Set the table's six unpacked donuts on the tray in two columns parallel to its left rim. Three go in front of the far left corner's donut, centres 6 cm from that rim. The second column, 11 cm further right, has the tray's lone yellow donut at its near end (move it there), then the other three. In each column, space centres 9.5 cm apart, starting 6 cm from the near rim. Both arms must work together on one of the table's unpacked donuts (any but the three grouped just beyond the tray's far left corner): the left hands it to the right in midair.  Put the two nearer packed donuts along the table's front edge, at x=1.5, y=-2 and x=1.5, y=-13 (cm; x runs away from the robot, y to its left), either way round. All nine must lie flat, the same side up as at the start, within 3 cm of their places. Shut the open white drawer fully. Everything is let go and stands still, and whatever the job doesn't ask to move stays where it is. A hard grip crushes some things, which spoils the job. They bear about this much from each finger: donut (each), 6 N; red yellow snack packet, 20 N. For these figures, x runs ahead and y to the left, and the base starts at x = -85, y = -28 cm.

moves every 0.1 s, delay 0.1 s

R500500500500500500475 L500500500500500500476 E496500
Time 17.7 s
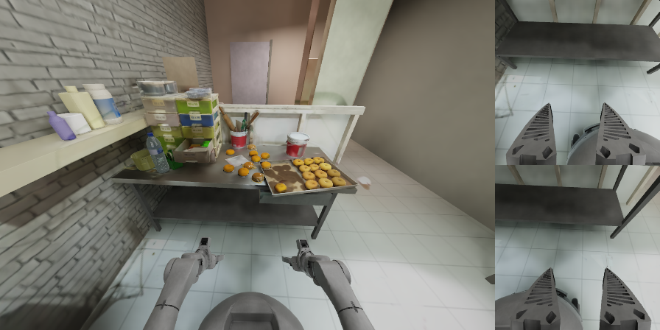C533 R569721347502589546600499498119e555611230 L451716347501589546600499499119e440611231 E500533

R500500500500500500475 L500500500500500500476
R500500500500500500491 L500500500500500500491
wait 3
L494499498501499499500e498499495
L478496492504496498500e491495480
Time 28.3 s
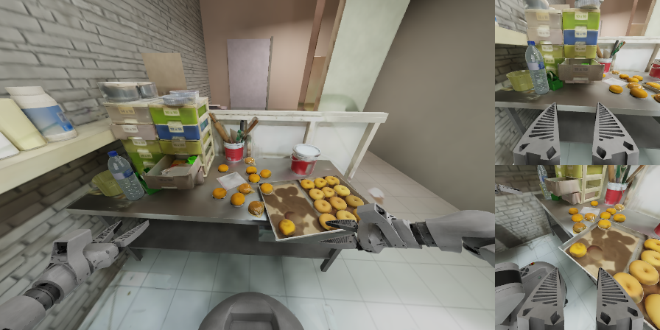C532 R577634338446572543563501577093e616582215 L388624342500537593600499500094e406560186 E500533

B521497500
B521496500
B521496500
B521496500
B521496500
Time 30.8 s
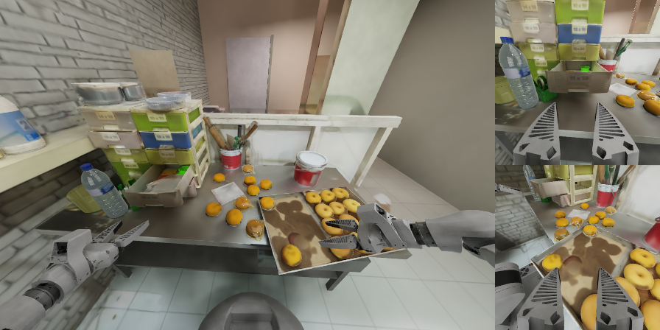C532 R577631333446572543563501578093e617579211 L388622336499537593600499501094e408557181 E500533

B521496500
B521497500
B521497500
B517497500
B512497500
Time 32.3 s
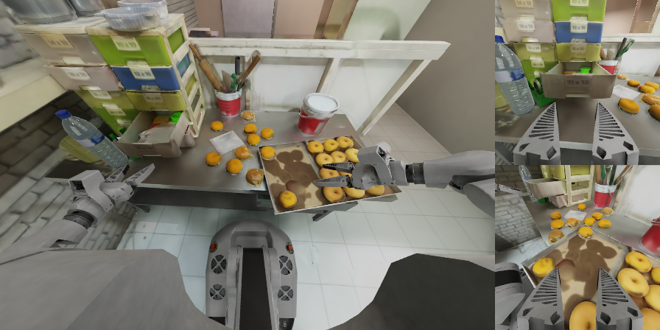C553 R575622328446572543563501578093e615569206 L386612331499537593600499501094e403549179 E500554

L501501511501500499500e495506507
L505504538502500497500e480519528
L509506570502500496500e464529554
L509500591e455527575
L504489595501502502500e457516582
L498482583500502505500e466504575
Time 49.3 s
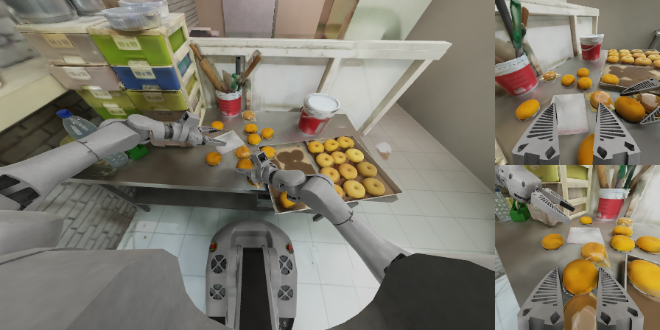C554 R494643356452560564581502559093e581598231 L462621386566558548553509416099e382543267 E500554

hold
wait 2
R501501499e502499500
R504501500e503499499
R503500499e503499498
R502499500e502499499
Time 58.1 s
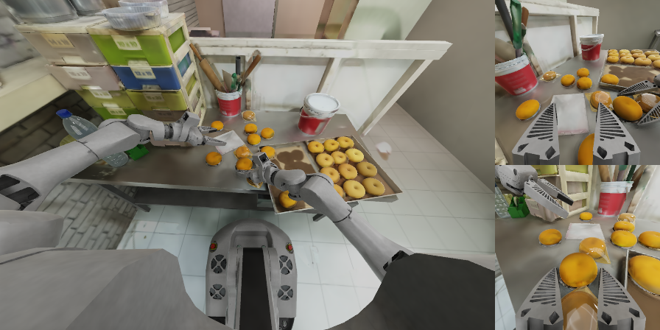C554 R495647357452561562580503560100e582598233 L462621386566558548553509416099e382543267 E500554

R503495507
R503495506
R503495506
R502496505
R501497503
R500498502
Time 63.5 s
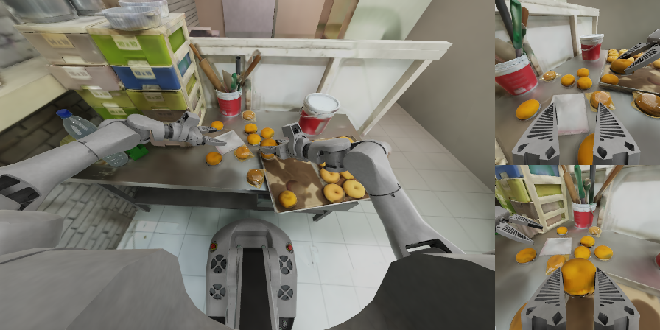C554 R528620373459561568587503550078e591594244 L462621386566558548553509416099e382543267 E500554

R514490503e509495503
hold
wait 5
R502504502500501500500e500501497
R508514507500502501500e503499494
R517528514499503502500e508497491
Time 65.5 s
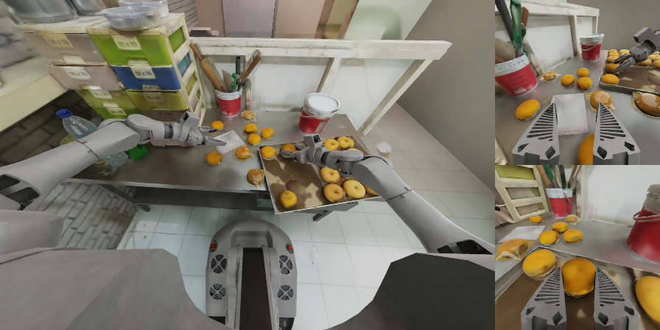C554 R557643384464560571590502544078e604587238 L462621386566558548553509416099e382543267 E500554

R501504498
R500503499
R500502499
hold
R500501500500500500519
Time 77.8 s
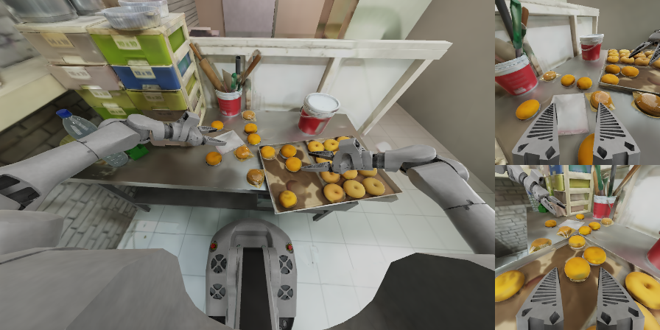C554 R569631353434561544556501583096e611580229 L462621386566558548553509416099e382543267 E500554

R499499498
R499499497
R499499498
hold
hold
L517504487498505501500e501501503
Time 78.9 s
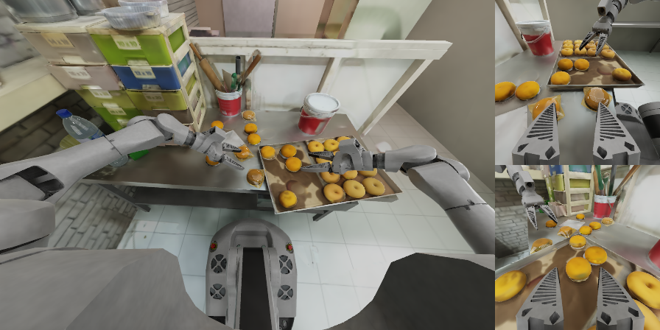C554 R569631353434561544556502583096e612580229 L497630346570571501502499400099e386545276 E500554

L514494480500509503500e504498509
L502498498
hold
hold
hold
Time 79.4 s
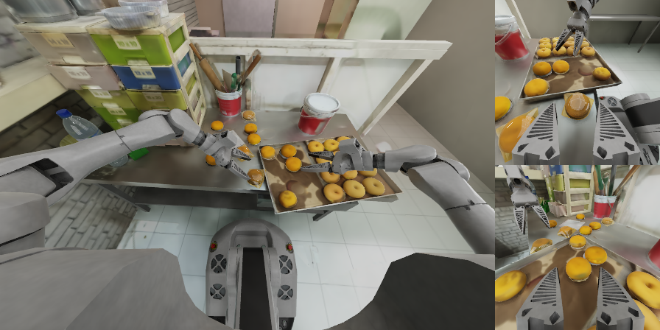C554 R569631353434561544556502583096e612580229 L501628341568573496495499400099e389547280 E500554

L506516500e505509503
L520545498e516526509
L526551495e519530509
L517526495e511517504
L506505499
hold
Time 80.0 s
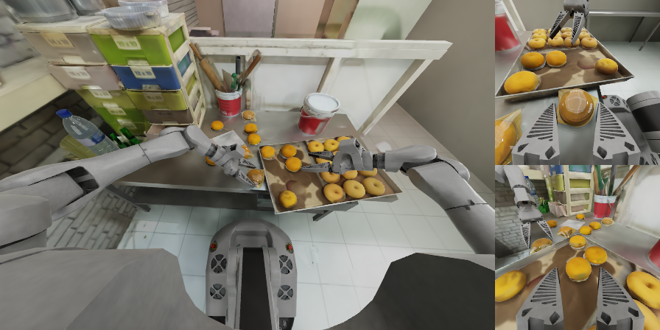C554 R569631353434561544556502583096e612580229 L507644339568573495495499400099e394554283 E500554

hold
hold
L501499501501500499471
L500499501501500500471
L499500500500500500489
hold
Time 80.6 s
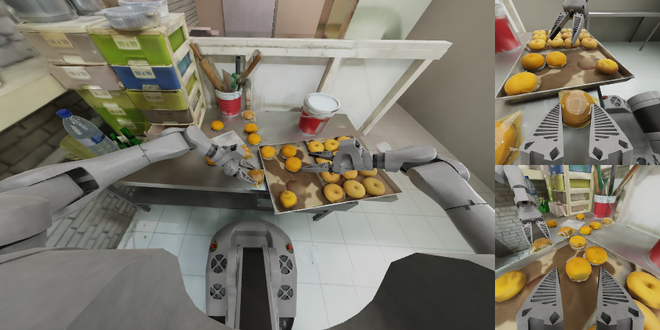C554 R569631353434561544556502583096e612580229 L508643339568573496494500400071e393553282 E500554

hold
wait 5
L492482502e493490497
L476449502e480470489
L472443499e478464486
L483472498e488479491
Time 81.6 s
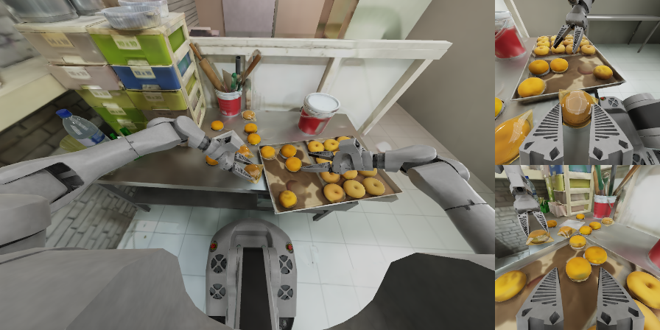C554 R569631352434561544556502583096e612580229 L502631340569572496494500400071e390548280 E500554

L495495499
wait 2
L501500498
L501500498
hold
L495503502e500500499
L480511509500500499500e499502496
L461522515e498504493
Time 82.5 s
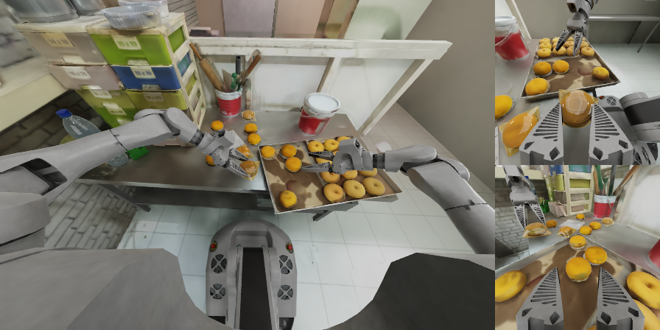C554 R569631352434561544556502583096e612580229 L498627341569572496494499400071e387544278 E500554

L442532515e497505490
L434536508e496505489
L439534500e497504490
L458523496500500502500e498502494
L481511497e499500497
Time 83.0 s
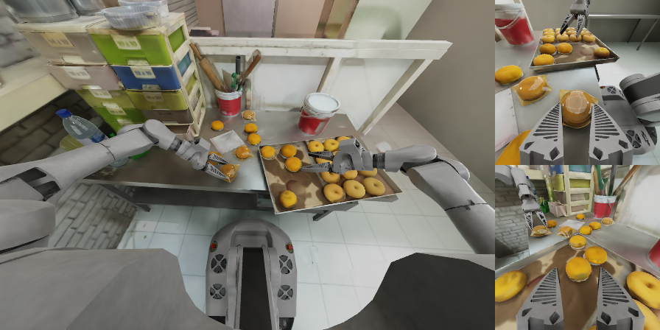C554 R569631352434561544556502583096e612580229 L471641345569572496495499400071e386546274 E500554

L494503499
L497501500
L498502500
L498502500
L498501500
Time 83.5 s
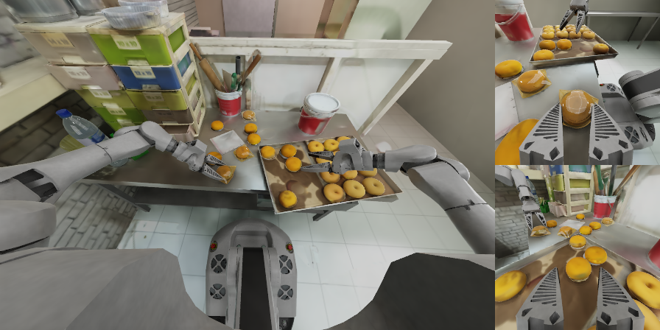C554 R569631352434561544556502583096e612580229 L468643345569573496495499400071e386546274 E500554

hold
L500501500500500500526
L500501500500500500526
L500500500500500500513
hold
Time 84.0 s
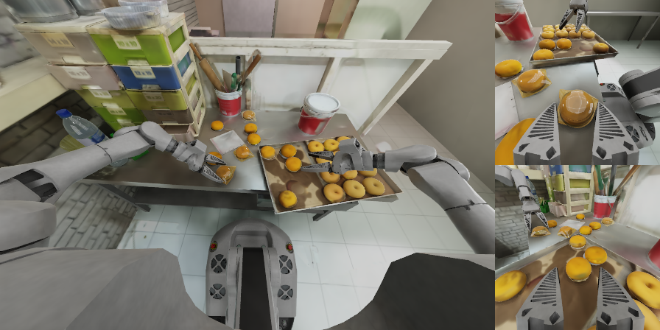C554 R569631352434561544556502583096e612580229 L468643345568573496495499400095e385545273 E500554

hold
hold
L486487501e496491497
L461462501e489473490
L455453504e488467488
L473474505e494481494
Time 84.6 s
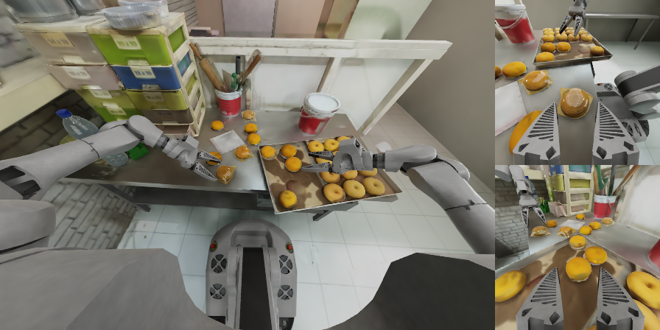C554 R569631352434561544556502583096e612580229 L457632344568573495494499400095e383540272 E500554

L493492503
L501497501
L501497501
L501497501
L502497501
L501498501
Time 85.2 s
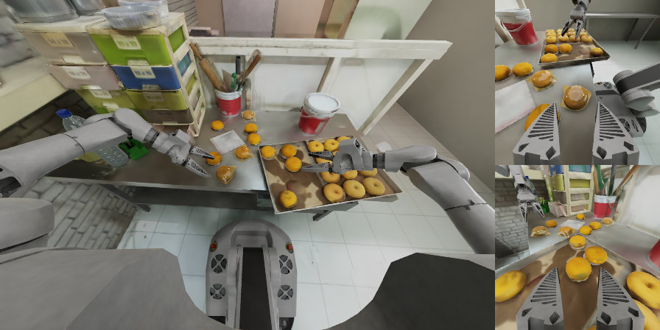C554 R569631352434561544556502583096e612580229 L455630345568573496494499400095e382536270 E500554

hold
hold
L500500503500498498500e501501502
L500500511499494492500e502502506
L495500523498488487500e504504511
L484496541501482485500e505504513
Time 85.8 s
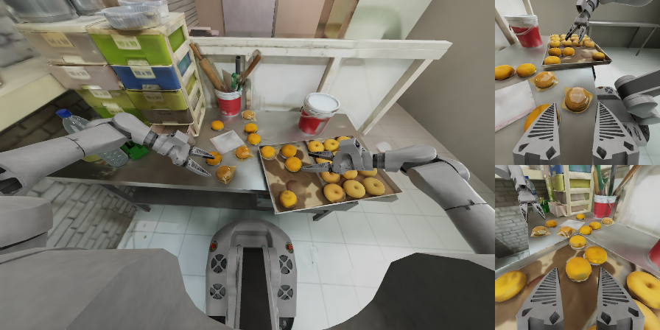C554 R569631352434561544556502583096e612580229 L455631347574567499501497400095e383537272 E500554

L471494549504480487500e505503513
L464493548506481492500e504501511
L472493535505487496500e503500507
L486495516503495499500e501500503
L497498504
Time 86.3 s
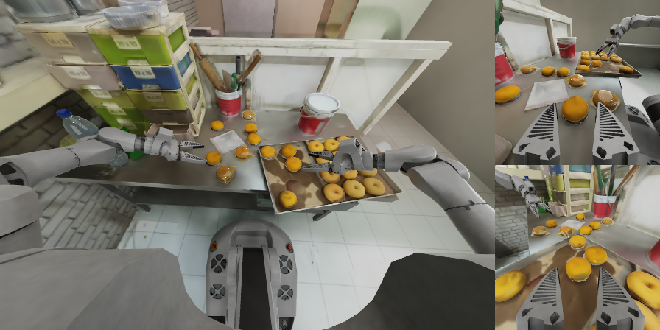C554 R569631352434561544556502583096e612580229 L442629365581553524529499404095e385539277 E500554

hold
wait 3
L504510502e505508506
L512531506e514523516
L521548506e523534523
L522542502e522530519
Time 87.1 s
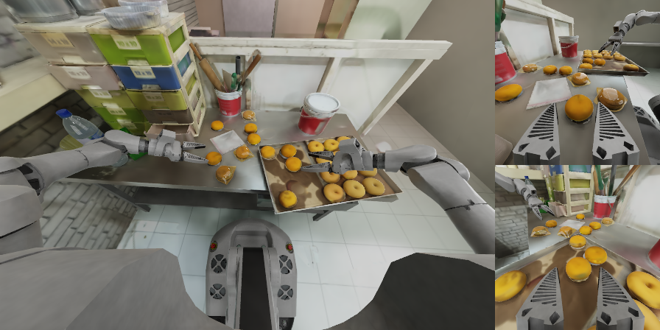C554 R569631352434561544556502583096e612580229 L444636368581552526530500405095e387542280 E500554

L513520499e512515509
L504507498
L500503498
L500503498
L500503498
L500503498
L500502498
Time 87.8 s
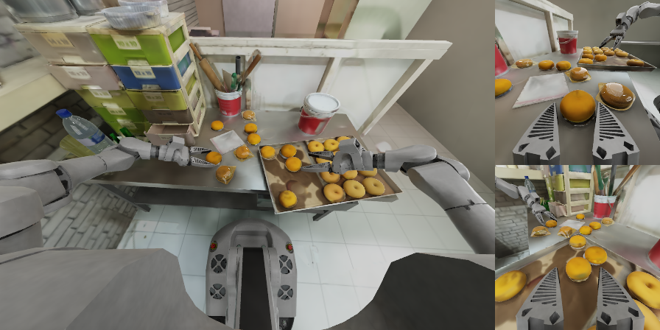C554 R569631352434561544556502583096e612580229 L449643368581552525529500404095e392549284 E500554

hold
hold
hold
L500500500500501500473
L500500500500501500473
L501499501500500500490
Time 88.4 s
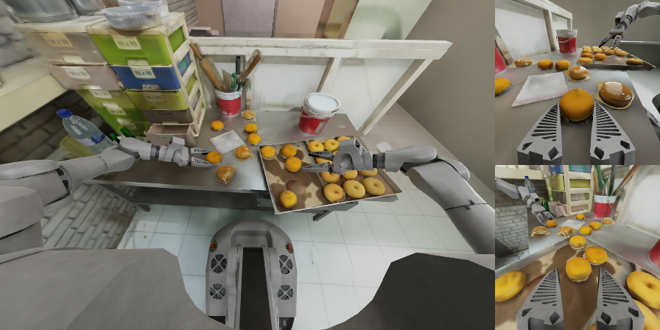C554 R569631352434561544556502583096e612580229 L449644368582553524529500404069e392549284 E500554

L500499500
hold
hold
hold
hold
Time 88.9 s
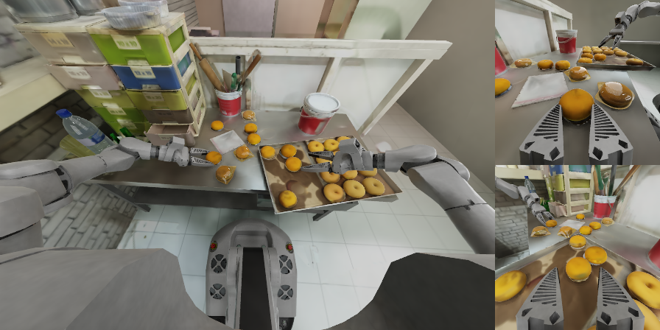C554 R569631352434561544556502583096e612580229 L449644368581553524529500404070e392548283 E500554

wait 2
L487487497e493492495
L463462489e480475483
L456453489e478469478
L473473495e488482487
L492492500
L500497502
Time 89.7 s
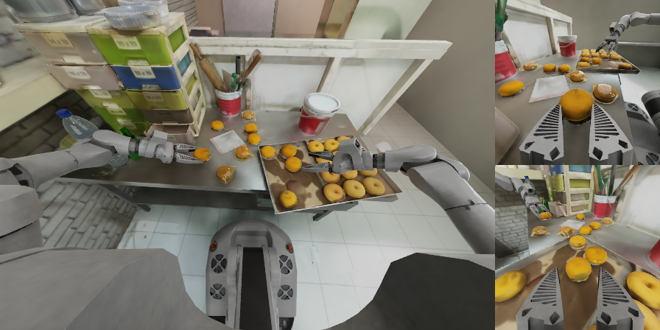C554 R569631352434561544556502583096e612580229 L436632364581553524528500404070e386540278 E500554

L500497502
L500497502
L500497502
L500498502
L500498501
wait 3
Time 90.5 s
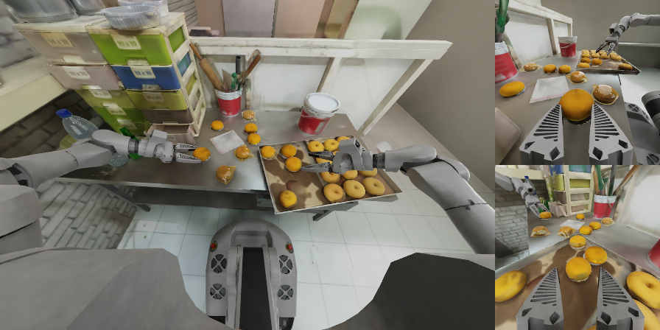C554 R569631352434561544556502583096e612580229 L436631364581553524529500404070e387541280 E500554

L520501499499503499500e503502504
L569501495497512497500e510507515
L623498484496522497500e519511528
L653487472498529497500e527510536
L650479462502531499500e531508538
L623477462505526502500e529504533
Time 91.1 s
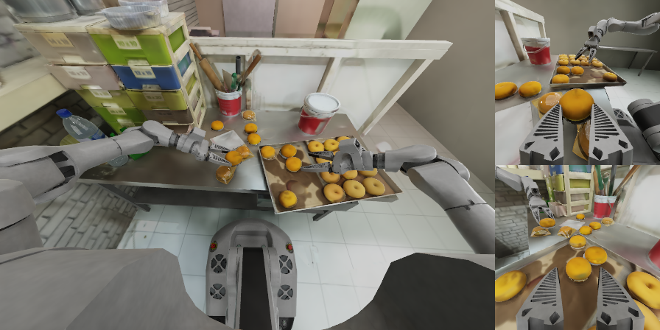C554 R569631352434561544556502583096e612580229 L486629356586550495497495400070e393544288 E500554

L577482471505517502500e520500521
L531492487502507501500e509499509
L506501497
L499503499
L499503499
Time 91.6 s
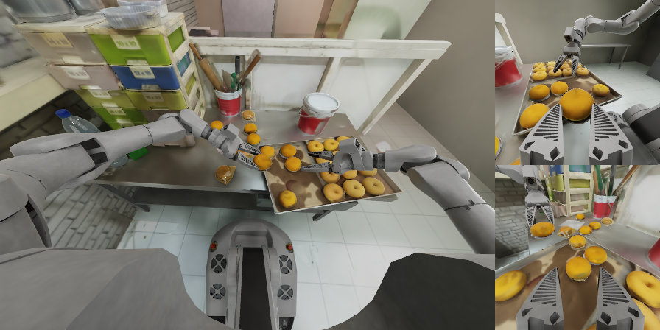C554 R569631352434561544556502583096e612580229 L513622346583552480478499403070e401544296 E500554

L499504499
L499503499
L499502500
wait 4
R473496496500494501500e499502507
R417485484501480502500e496505523
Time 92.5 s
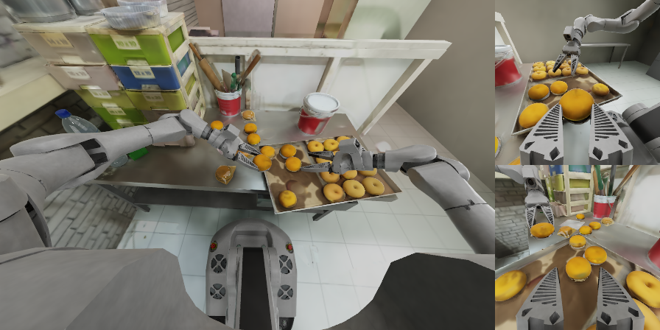C554 R565631351432561542554502584096e611580231 L513623346583553480477499403070e401544296 E500554

R383474470502469502500e495506536
R411472474503475500500e496503534
R465482493503489499500e499500518
R494494502502497499500
R500500502
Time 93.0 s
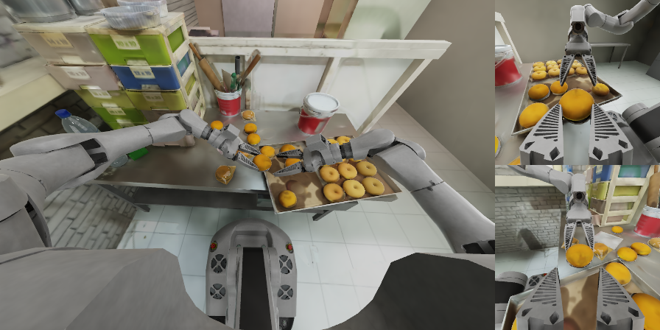C554 R529623341421559518524502597096e610582240 L513623346583553480477499403070e401544296 E500554

hold
hold
R487504504500500500500e493505505
R460507510e481514515
R453502513e478516519
R473494511e487508512
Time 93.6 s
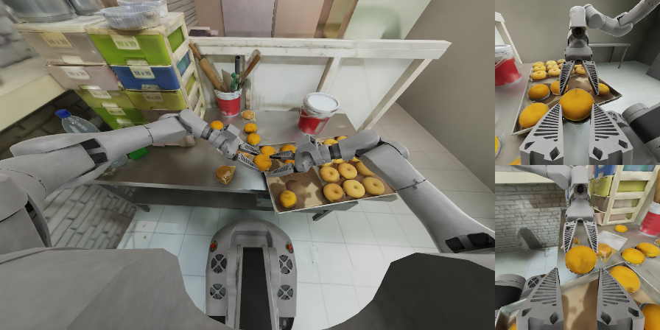C554 R520627342421559517524503597096e606585243 L512623346583553480477499403070e401544296 E500554

R493495506
R499499502
hold
hold
Re500500500
R500499501e500500501
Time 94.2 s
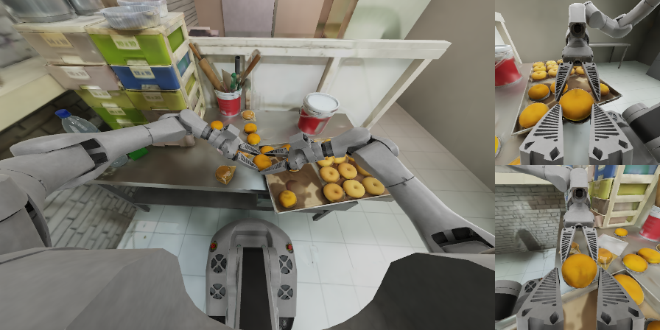C554 R516625345421559518524502597096e604586246 L513623346583553480477499403070e401544296 E500554

Re500500501
Re500500500
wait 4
R500500500500500500474
R500500501500500500474
R500500500500500500491
hold
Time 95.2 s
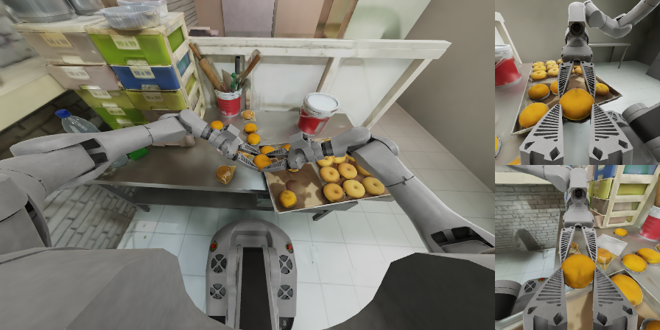C554 R516625345421559519524501597071e604586246 L512623346583553480477499403070e401544296 E500554

hold
hold
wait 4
L500500500500500500524
L500500500500500500524
L500500500500500500512
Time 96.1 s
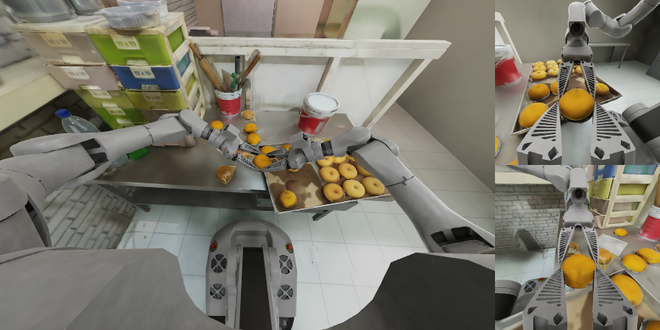C554 R516625345421559519524501597071e604586246 L512623346583553480477499403091e401544296 E500554

hold
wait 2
L485497503e496497498
L456491509e490490494
L447488512e488488492
L470493509e493493495
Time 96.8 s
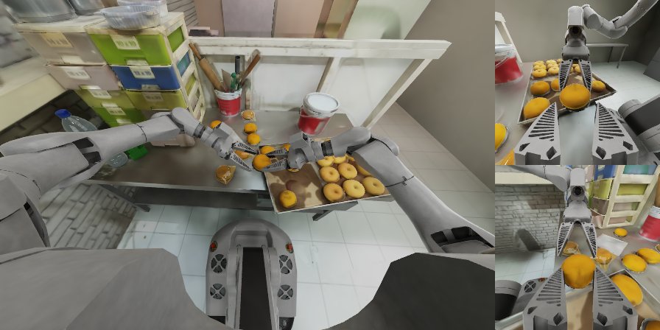C554 R516625345421559518524502597071e604586246 L499621348582553480477498403092e399543295 E500554

L492497504
L499497501
L500497501
L501497500
L500497500
L500498500
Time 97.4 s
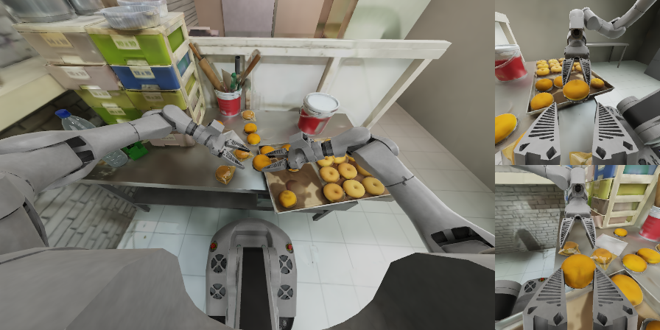C554 R516625345421559518524502597071e604586246 L497621349582553480477499403092e398541294 E500554

hold
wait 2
R504501500500501500500e500500496
R517502499500505502500e502501484
R535503498500509503500e504500469
R549509490499511502500e505497457
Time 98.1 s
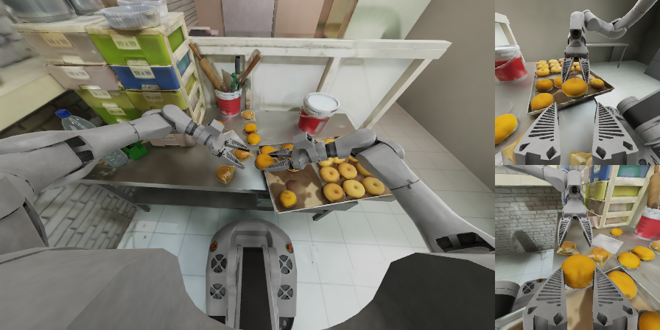C554 R523624346421557524531501595071e605586239 L497620349583553480477499403092e397541294 E500554

R559513484498513501500e507493450
R564515478498513500500e507489447
R563514475498512498500e507486451
R552512477498509497500e506486460
R532508483498505498500e504489475
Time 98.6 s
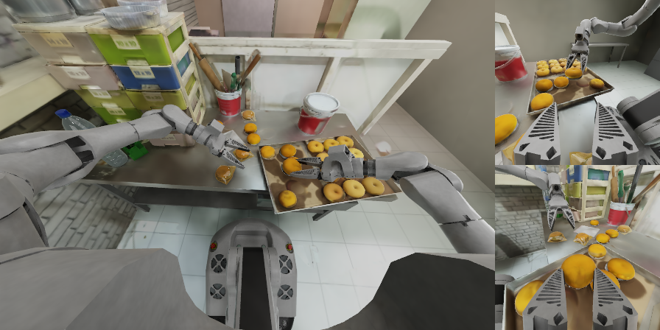C554 R553628340429558540549501587071e607582220 L497620349583553480477499403092e397541294 E500554

R512504491e501495489
R504502497
R502500501
R502499501
R502499501
R502500501
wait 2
R508515501500502500500e497502497
R521544499500504500500e492505494
